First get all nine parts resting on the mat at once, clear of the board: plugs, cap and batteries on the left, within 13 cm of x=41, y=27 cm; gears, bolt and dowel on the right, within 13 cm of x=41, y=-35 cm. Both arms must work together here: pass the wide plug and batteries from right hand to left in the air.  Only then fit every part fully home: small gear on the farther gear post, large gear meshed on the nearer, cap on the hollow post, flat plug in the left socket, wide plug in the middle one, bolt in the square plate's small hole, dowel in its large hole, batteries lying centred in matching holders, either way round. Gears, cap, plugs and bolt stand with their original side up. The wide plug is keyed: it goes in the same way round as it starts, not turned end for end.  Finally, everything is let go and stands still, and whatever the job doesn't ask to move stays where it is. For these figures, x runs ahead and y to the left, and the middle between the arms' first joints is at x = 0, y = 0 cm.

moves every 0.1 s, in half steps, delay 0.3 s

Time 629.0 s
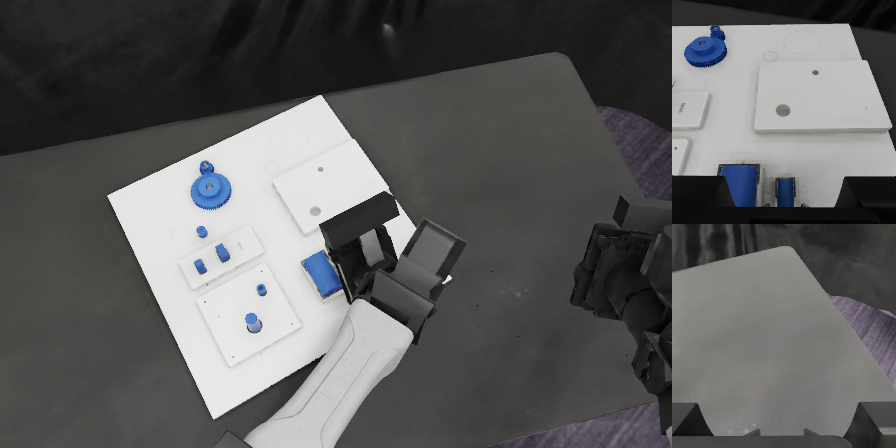C566 R581666310511564576599499485037 L506692323461563567587501550027

L497490505
L497480503
L497468503
L499452504
L499440504
L499430502
L498428499
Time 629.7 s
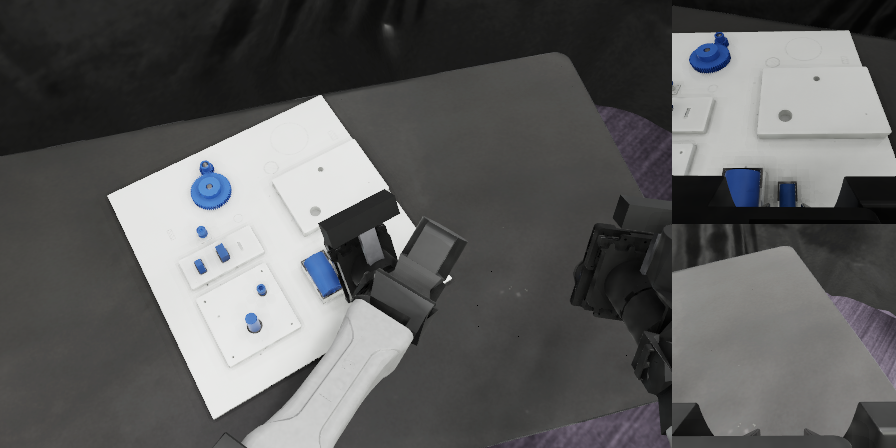C566 R581666310511564576599499485037 L506689324460561568586500550027

L493428494495502503500
L490432489493506504500
L473428483496514501505
L458422479501520496505
L424434460500524494510
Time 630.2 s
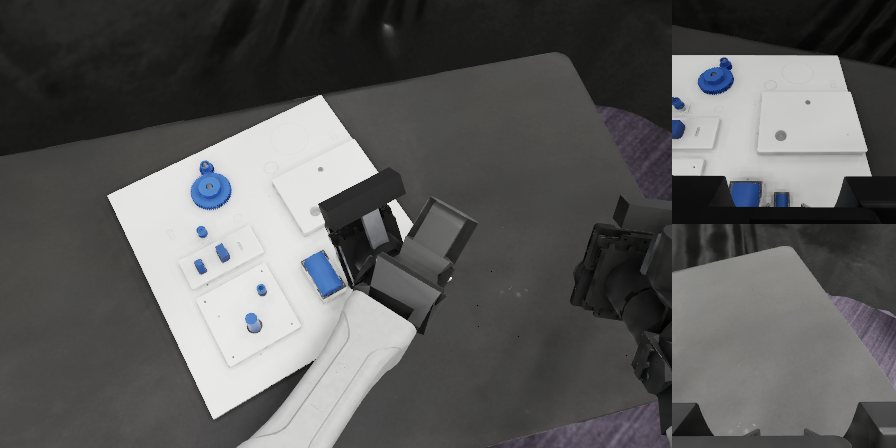C566 R581666310511564576599499485037 L506675324461560570587499549027

L402446454498524493507
L393466443493526496511
L396478438488526497506
L402488431486530496510
L403490427485530496506
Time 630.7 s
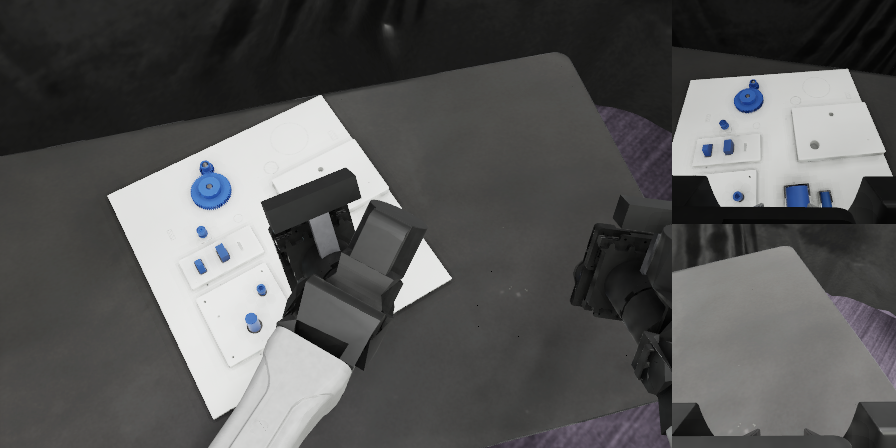C566 R581666310511564576599499485037 L485661311467562571591501541042

L407488430487532495511
L409482435489534493506
L412480440491536494510
L414480440493536494506
L412484440493534494511
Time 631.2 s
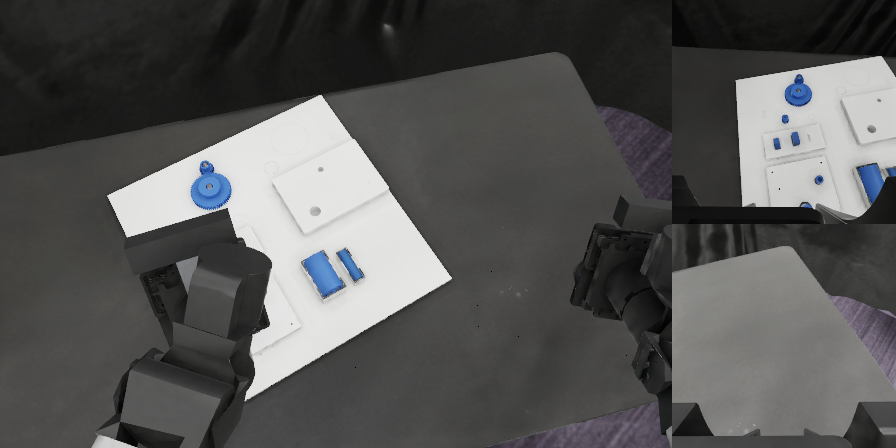C566 R581666310511564576599499485037 L459654295476567571595502531057

L409488435491530496506
L413496438487520495509
L420506442485512494500
L440516451484500492505
L450516462486490490500
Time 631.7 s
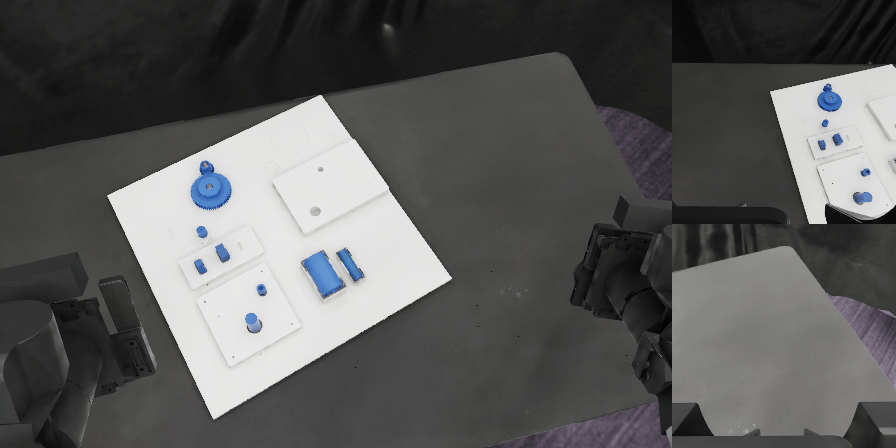C566 R581666310511564576599499485037 L434643283479563575597501526070

L479514478488494491500
L498510491492498492500
L508506500494504492500
L510502503496504493500
L509502504498504493500
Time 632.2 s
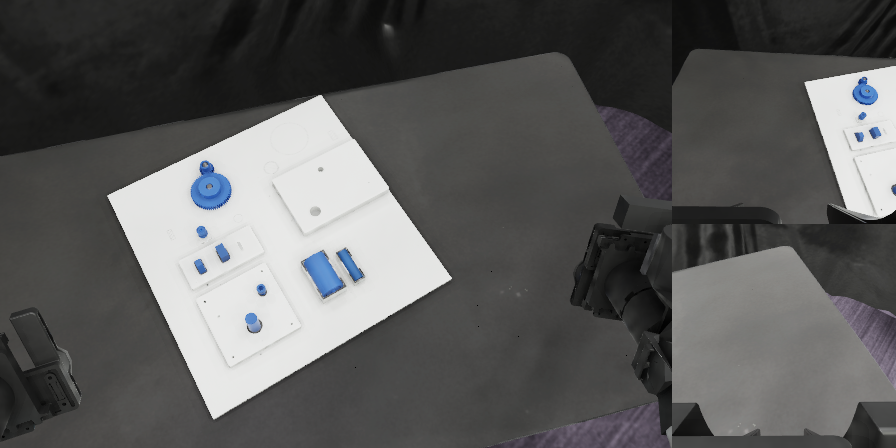C566 R581666310511564576599499485037 L425645277476567570595501532072

L509502504498504493500
L507502506497502495500
L503504505
L501508504
L501514504
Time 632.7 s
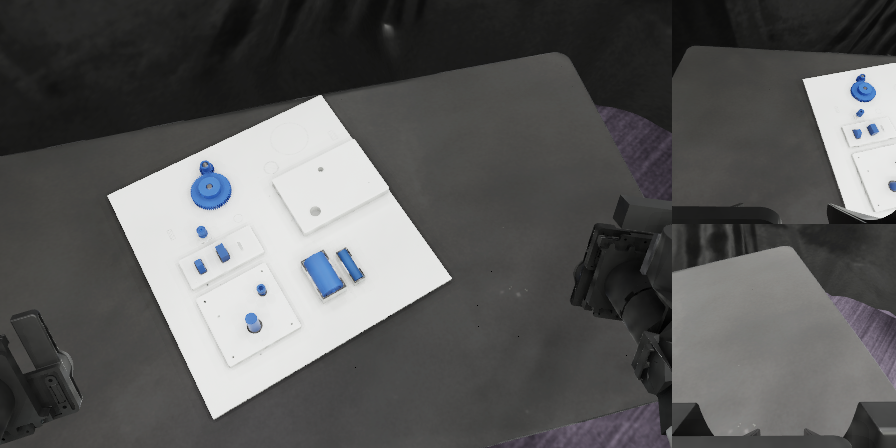C566 R581666310511564576599499485037 L426644276477568570595500531072

L499516502
L499510502
L500504500
hold
hold
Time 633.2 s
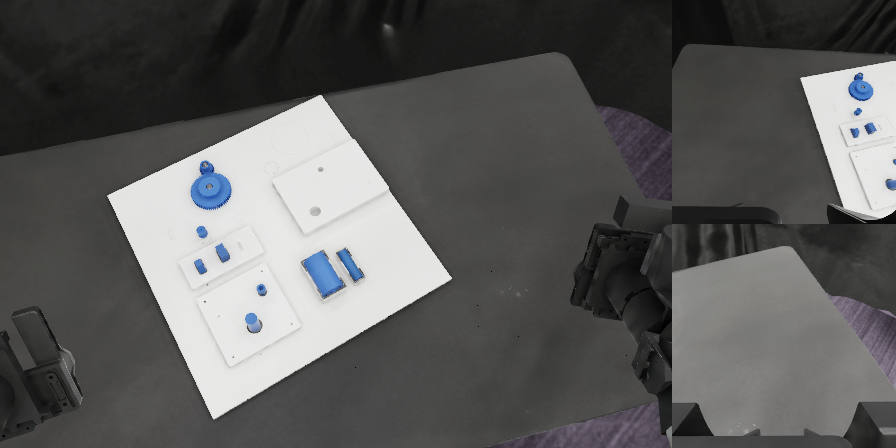C566 R581666310511564576599499485037 L426645277478569569595499531072

hold
hold
hold
hold
hold
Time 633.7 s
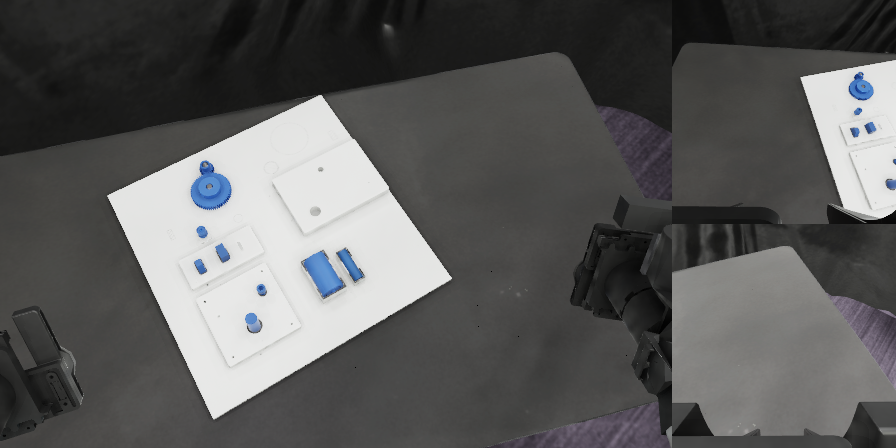C566 R581666310511564576599499485037 L426645277478569569595499531072

hold
hold
hold
hold
hold
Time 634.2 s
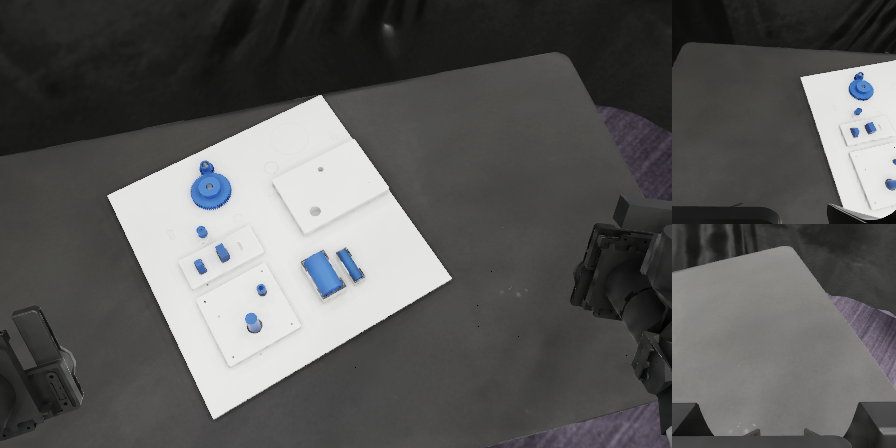C566 R581666310512564576599499485037 L426645277478569569595499531072

done
